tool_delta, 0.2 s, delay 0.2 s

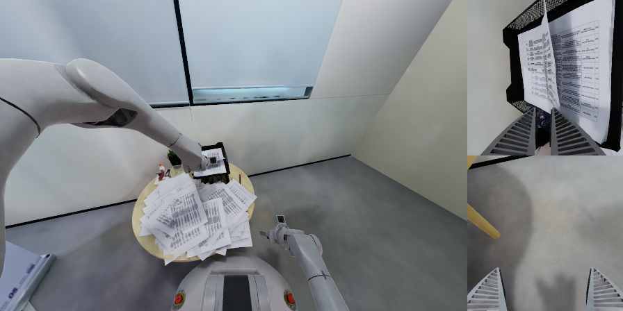R 250 845 380, 0 87 49, 100 1 -1, 119. L -206 525 669, -19 58 79, 14 81 -57, 19. Base. Camera 756, 1 58 82, 100 -2 0

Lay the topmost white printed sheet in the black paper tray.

R500500500 L500501483500500500501 B500500500
